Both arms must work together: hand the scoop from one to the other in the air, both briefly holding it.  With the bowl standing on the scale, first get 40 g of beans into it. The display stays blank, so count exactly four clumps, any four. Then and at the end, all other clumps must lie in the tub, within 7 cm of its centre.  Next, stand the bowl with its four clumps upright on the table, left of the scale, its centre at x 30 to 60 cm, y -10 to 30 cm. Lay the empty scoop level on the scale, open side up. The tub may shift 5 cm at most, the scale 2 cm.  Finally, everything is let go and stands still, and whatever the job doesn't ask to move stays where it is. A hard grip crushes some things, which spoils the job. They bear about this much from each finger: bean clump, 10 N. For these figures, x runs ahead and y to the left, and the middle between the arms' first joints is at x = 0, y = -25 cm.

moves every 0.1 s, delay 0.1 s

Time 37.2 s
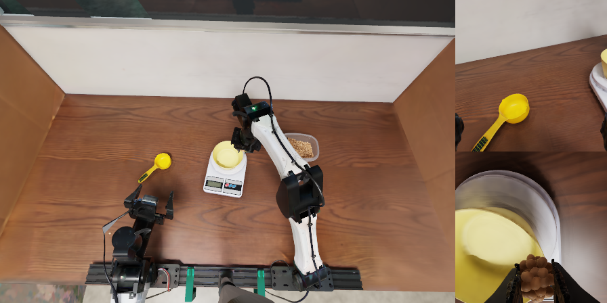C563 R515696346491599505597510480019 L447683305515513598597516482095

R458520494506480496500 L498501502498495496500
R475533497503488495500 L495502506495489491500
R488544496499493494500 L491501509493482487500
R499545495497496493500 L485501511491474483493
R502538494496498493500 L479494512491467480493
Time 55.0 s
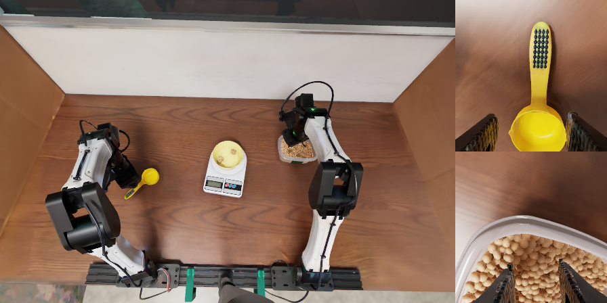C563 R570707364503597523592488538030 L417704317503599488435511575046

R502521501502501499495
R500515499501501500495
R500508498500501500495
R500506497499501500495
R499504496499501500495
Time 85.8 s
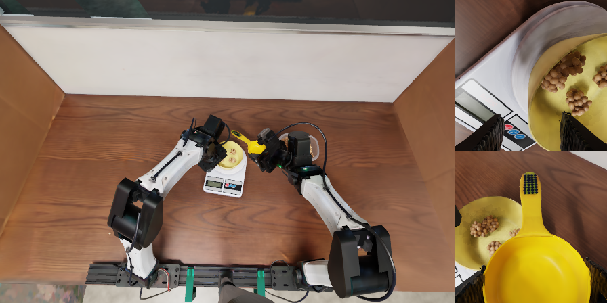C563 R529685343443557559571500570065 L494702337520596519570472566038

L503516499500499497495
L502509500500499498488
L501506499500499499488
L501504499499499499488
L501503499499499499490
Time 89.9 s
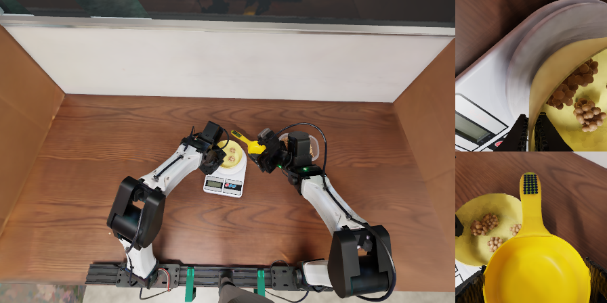C563 R530686343443557558571500570065 L494707337524595521568468566005

L475475508503500499500
R495502499 L459476512505501499500
R491504498499500499500 L450478512507502499500
R479510493498501498500 L443484508506504500500
R467515490497502497500 L440490504505506500500
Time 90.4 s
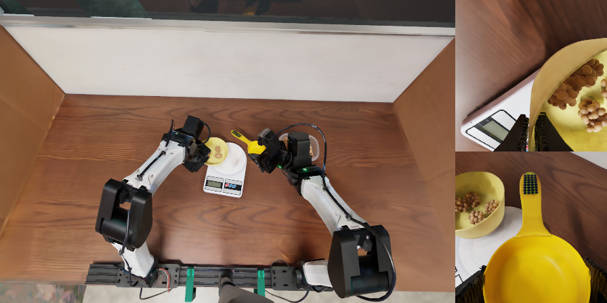C563 R529686343443557559571499570065 L479704339523595519564470570005

R460522487496503497500 L440495504504507500500
R462527489495505497500 L441496503504507500500
R473536493495507497500 L451499504505508500500
R483545495494507497500 L460504503505508500500
R494547497494506497500 L475513502504508501500
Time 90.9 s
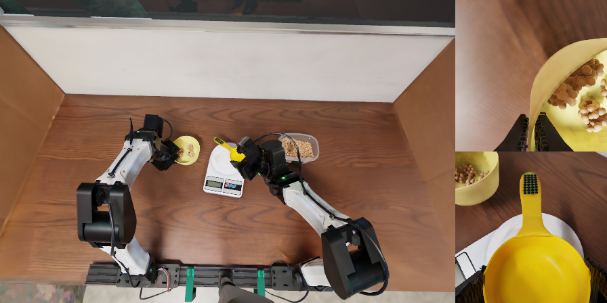C563 R513692338443558558570497572065 L453706340523595520563470571005

R499545498495505497500 L484520503504507501500
R500537499496504498500 L493523502502507500500
R499532498496503498500 L496524500500505500500
R498524498496502498500 L498519500499504500500
R498519498497502498500 L499514501500504500500
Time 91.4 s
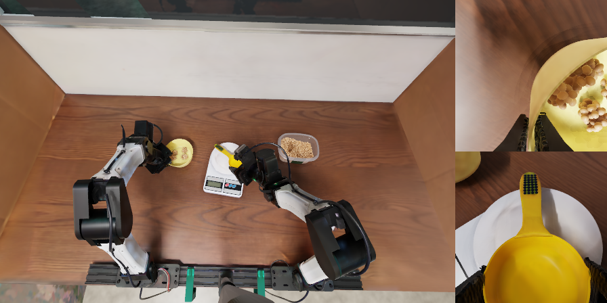C563 R513705338446560558572498569065 L447713341524594522566467568005

R498514498498501499500 L499509502501503500500
R497512497498501499500 L500507502501503500500
R497511497497501499514 L500505502500503500514
R497510498497501499500 L500504502500503501514
R497509498497501499526 L500503502500503501531
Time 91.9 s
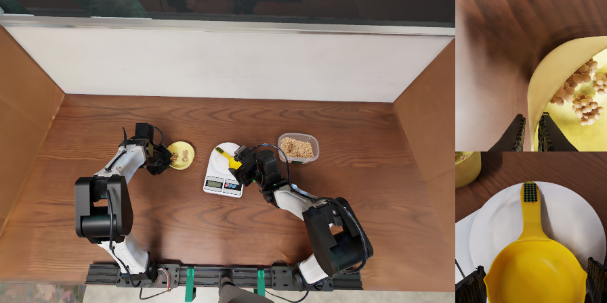C563 R513707338446560559573498569074 L447716340525594522566467567013

R497509498497501499518 L499503502500502501523
R500505495497501499508 L498499501500502501511
R502501493497501499500 L497495501
R507493488497501499500 L495485499
R511481485 L493475499502503501500
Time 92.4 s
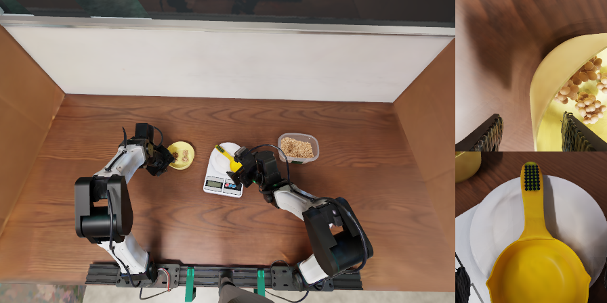C563 R514708336447563557573499569095 L446716339525595520566468568040

R514467483 L490459502504503501520
R518462482 L488444507508503502520
R519461481 L488436511510503502540
R518462480 L489436510510503502534
R513471484 L491448510509503502521
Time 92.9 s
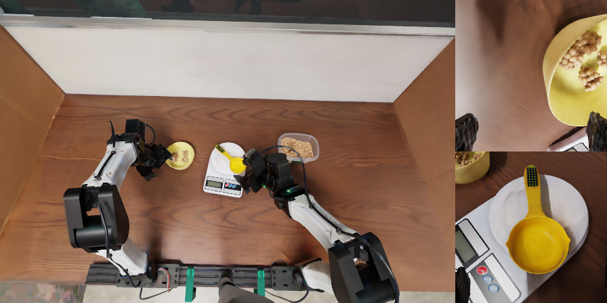C563 R521696328448563557574500568095 L443704334526595515566471570083

R509478489 L493460510509503502505
R504490494 L495472510508503502500
R501495498 L496479509506503502500
R499497500 L497481509506503502500
R499497500 L497482510507503502500
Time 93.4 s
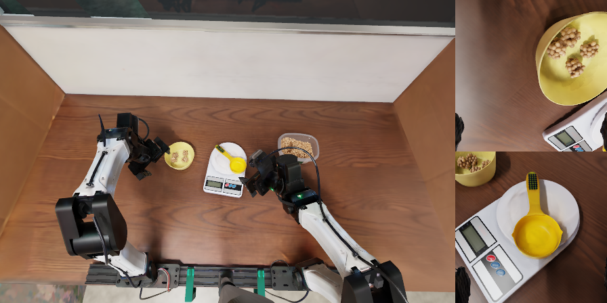C563 R524689324447562557573500568095 L442697334526595517566470569095

R499498500 L497483510506502502500
R499497500 L497483509506502502500
R499497500 L497483510506502502500
R499498500 L497483510506502502500
R499497500 L497483510506502502500
R499497500 L497483510506502502500
R499497500 L497483509506502502500
R500497500 L498486507505502501500
R499497500 L498491503503501501500
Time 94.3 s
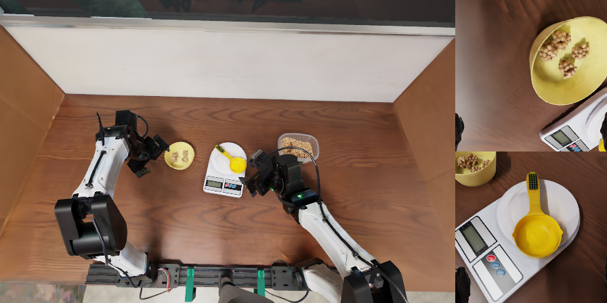C563 R524689324447562557573500568095 L441694336525595519567468567095

R499496501 L499493503
R499496501 L499494502
R499496501 L499494503
R499496501 L499494502
R499496501 L499494502
R499496501 L499494502
R499496502 L499494502
R499496502 L499494502
R499497502 L499494502
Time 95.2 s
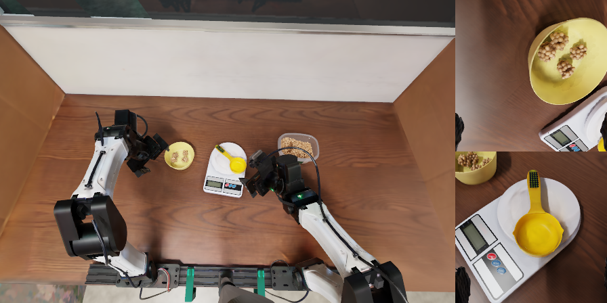C563 R524689324447563557573500568095 L441693336525595520567468567095

R499496502 L499496502
R499497502 L499498501
R499497502
R499496502
R497501504502500501500
R496505507504500503500
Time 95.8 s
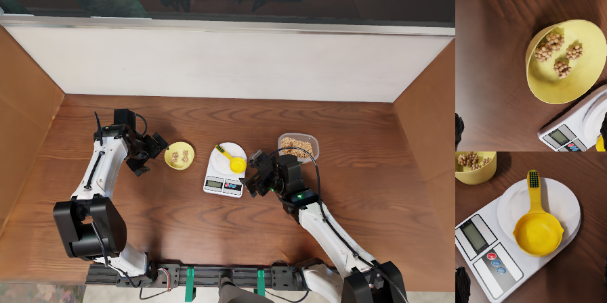C563 R524689324447563557573500568095 L441692336525594521567467566095

R492519512506499506500
R490540510503498507500
R488558509498498507500
R486559510497499508500
R484552511495500506500
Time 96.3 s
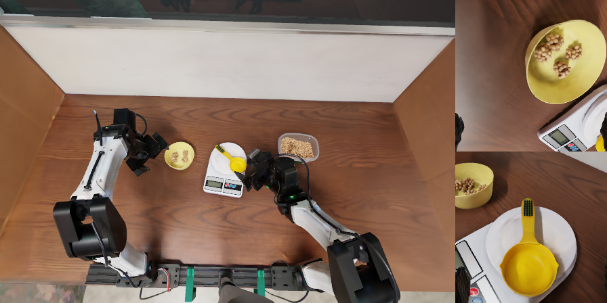C563 R519693333440545566571493570095 L441692336525594521568467566095

R484548509493500504500
R484536507494500503500
R484525508495500502500
R487514508497501501495
R490509507498501501495
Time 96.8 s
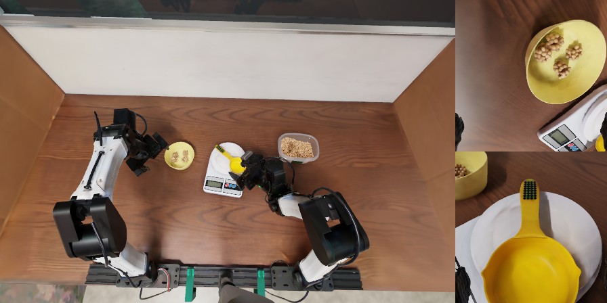C563 R515707337437545564571499571094 L441692336525594521568467566095

R494508504498502501492
R496508503498502501492
R497508503498502500492
R497508503498502500492
R497508503498502500492
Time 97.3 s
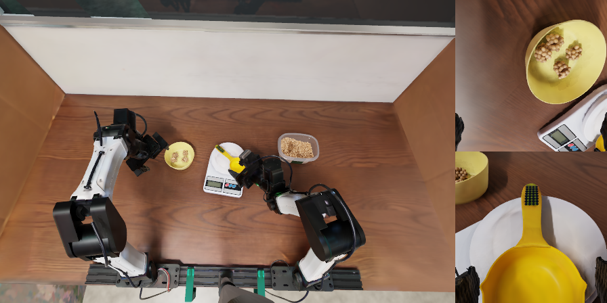C563 R513707339437544564570499571080 L441692336525594521568467566095

R497509502497502500492
R496507502496502499492
R496506503495502497492
R495502504493502495492
R494495506494502494492
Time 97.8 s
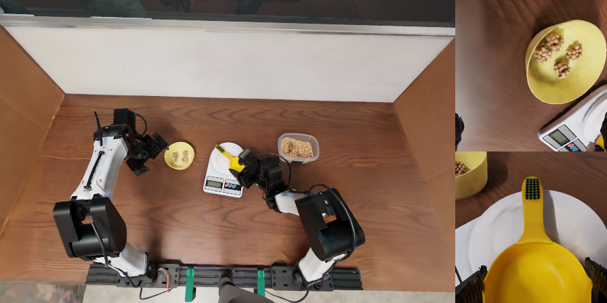C563 R513709339437548561570501571066 L441692336525594521568467566095

R494492505494502492495
R494491506495501492495
R495490506498501494506
R496490507501501495500
R496491506502501497500
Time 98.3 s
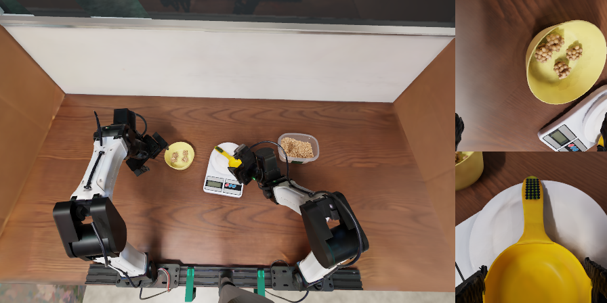C563 R512708339443561555571504570066 L441692336525594521568467566095

R496491505503501498500
R496491505504501499500
R497492504503500499500
R497492504503500500500
R496492504503500500500
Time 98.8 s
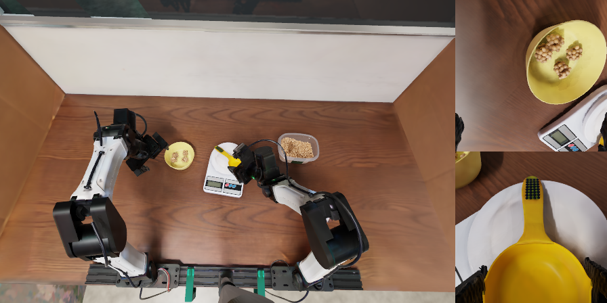C563 R512708340444562555571502570066 L441692336525594521568467566095

R496492504503501500500
R497492504503501500500
R497492504503501500500
R496492504503500500500
R496492504503500500500
R497492504503501500500
R497492504503501500500
R497492504503501500500
R497492504503501500500
R496492504503501500500
R496493503
R497494503
R499496503
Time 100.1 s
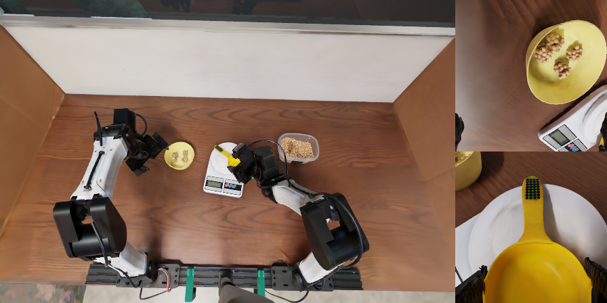C563 R511707340445562556571501570066 L441692336525594521568467566095

R499496503
R498496502
R498496502
R499496502
R498496502
R498496502
R498497502
R498498503
R498501503500500499500
R497504503
R497506503499500498500
R498510501498500498500
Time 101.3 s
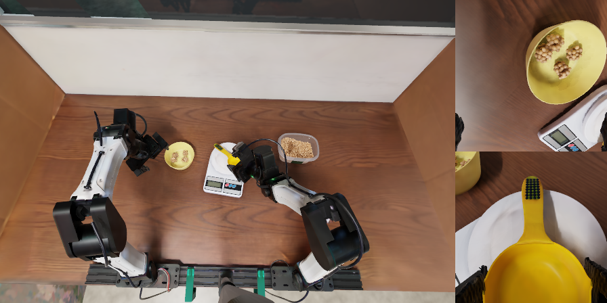C563 R511706341445561557572500570066 L441692336525594521568467566095

R499511501497500498500
R499513500497500497500
R499513499497500498500
R499513499497500498500
R500514499497500498500
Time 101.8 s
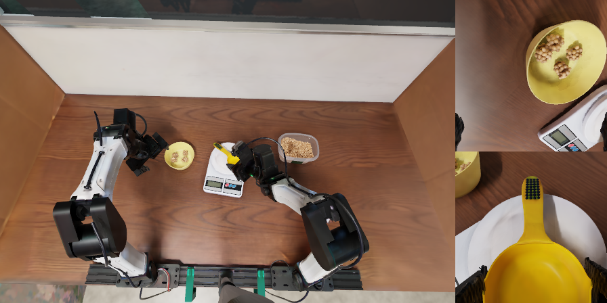C563 R511705342445561557572500570066 L441692336525594521568467566095

R500514499497500498500
R500514499497500498500
R500513499497500498531
R500513499497500498531
R502508497497500498516
R503503495498500498500
R508494491
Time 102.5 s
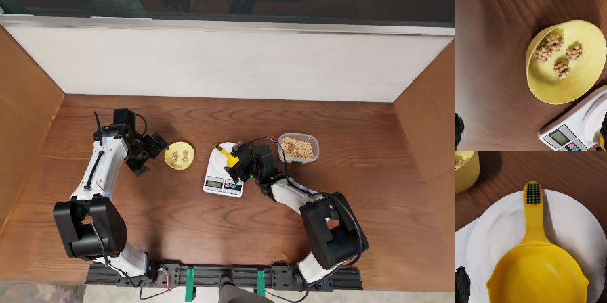C563 R511707341446563556572500570095 L441692336525594521568467566095

R513484487
R519471482
R523468477
R526468476
R525470475
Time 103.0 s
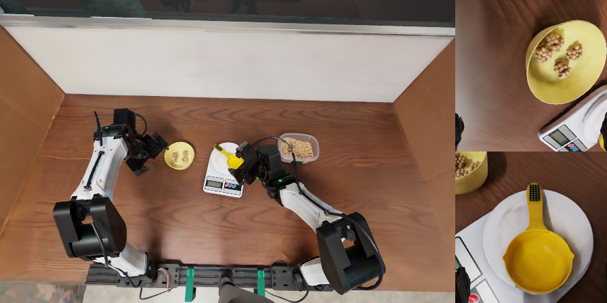C563 R516697335447564556572499569095 L441692336525594521568467566095

R520478479
R514486484
R508498489498498501500
R505504492497498501500
R504506494497499501500
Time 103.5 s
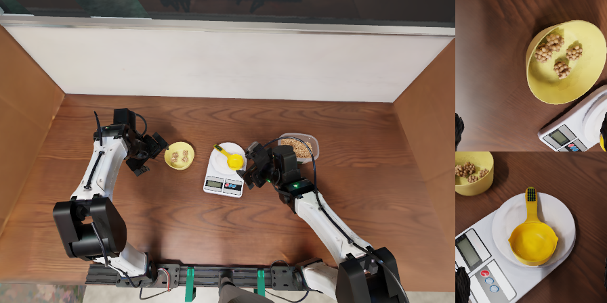C563 R521687330446563557572498570095 L441692336525594521568467566095

R503505495
R503505495
R503505495
R503505495
R503505495
R503505495
R503505495
R502505496
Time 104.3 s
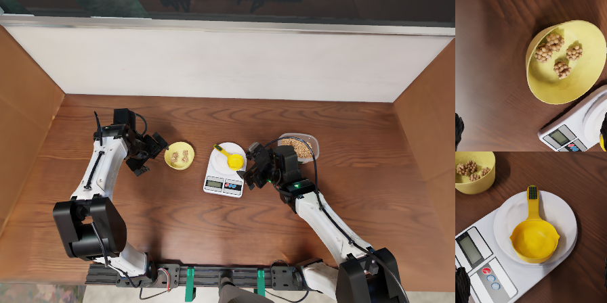C563 R522687329446563556571500570095 L441692336525594521568467566095

R501503498
R501502499
hold
hold
hold
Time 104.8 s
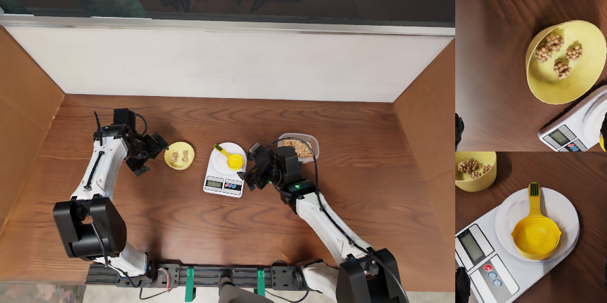C563 R522688329445563555571501570095 L441692336525594521568467566095

hold
hold
hold
hold
hold
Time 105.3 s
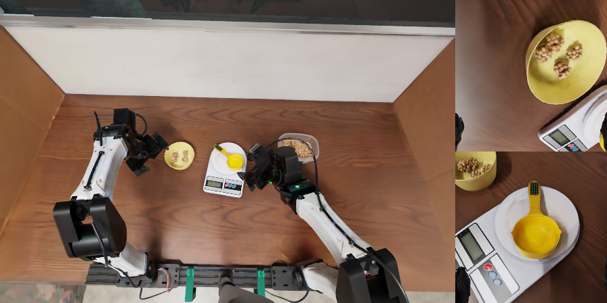C563 R522688329445563555571501570095 L441692336525594521568467566095

hold
hold
hold
hold
hold
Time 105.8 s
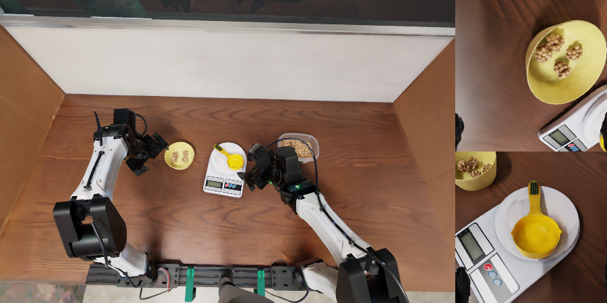C563 R522688329445563555571501570095 L441692336525594521568467566095

done
